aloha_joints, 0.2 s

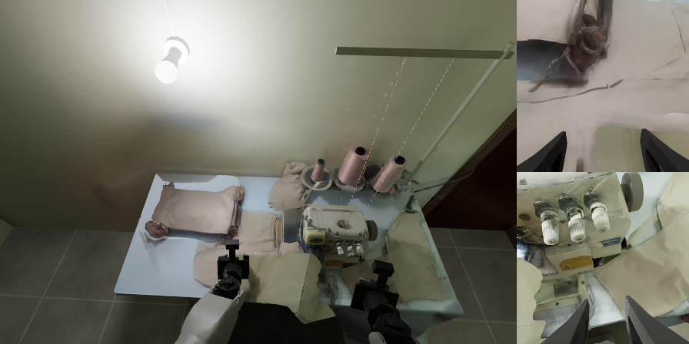R joints 37 -14 9 119 -29 -29 -32, 342 -243 216, 68 -17 -71, -24 -97 0, 29. L joints -10 16 -27 -81 29 15 -24, 468 144 50, 71 0 -70, 1 -100 1, 59. Torso joints -30. Base. Camera 162 62 982, 60 0 -80, 0 -100 0
[-0.175, 0.275, -0.471, -1.409, 0.501, 0.268, -0.418, 0.65, 0.643, -0.250, 0.150, 2.070, -0.505, -0.513, -0.564, 0.32, -0.030, 0.000, 0.000, 0.000]

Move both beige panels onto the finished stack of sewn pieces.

[-0.175, 0.275, -0.471, -1.406, 0.501, 0.265, -0.418, 0.66, 0.644, -0.250, 0.149, 2.071, -0.507, -0.515, -0.561, 0.34, -0.030, 0.000, 0.000, 0.000]
